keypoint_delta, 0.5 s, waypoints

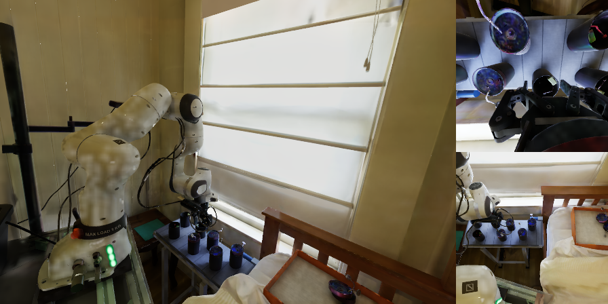R -105 653 920, 0 100 -1, -77 1 64, 82. Camera 556, 2 22 97, 100 -7 0

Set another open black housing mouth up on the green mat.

R502501500465501531534499474
